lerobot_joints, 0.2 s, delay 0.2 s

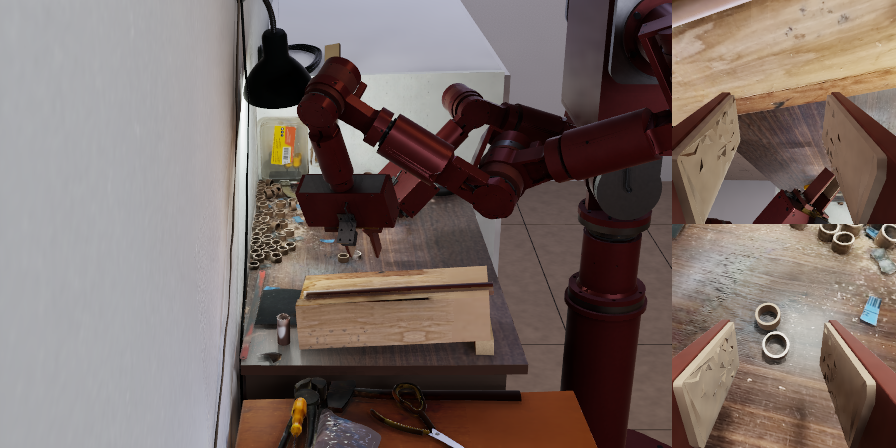R joints 102 -102 -106 -95 -10 65 1, 427 -103 65, 68 18 -71, 25 -97 0, 37. L joints 28 115 -95 -57 -10 127 -99, 440 180 149, -25 -35 -90, 94 -33 -13, 36. Camera 477 1779 890, 0 -92 -40, -100 0 0
{"right_j1.pos": 102.2, "right_j2.pos": -102.4, "right_j3.pos": -105.8, "right_j4.pos": -95.0, "right_j5.pos": -9.5, "right_j6.pos": 65.3, "right_j7.pos": 0.6, "right_grip.pos": 50, "left_j1.pos": 28.0, "left_j2.pos": 115.3, "left_j3.pos": -95.3, "left_j4.pos": -57.5, "left_j5.pos": -10.3, "left_j6.pos": 127.2, "left_j7.pos": -99.1, "left_grip.pos": 48}

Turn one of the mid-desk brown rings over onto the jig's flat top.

{"right_j1.pos": 104.3, "right_j2.pos": -99.5, "right_j3.pos": -109.5, "right_j4.pos": -94.9, "right_j5.pos": -8.0, "right_j6.pos": 66.5, "right_j7.pos": 5.0, "right_grip.pos": 47, "left_j1.pos": 27.3, "left_j2.pos": 114.9, "left_j3.pos": -104.5, "left_j4.pos": -50.2, "left_j5.pos": -21.4, "left_j6.pos": 121.3, "left_j7.pos": -116.8, "left_grip.pos": 47}
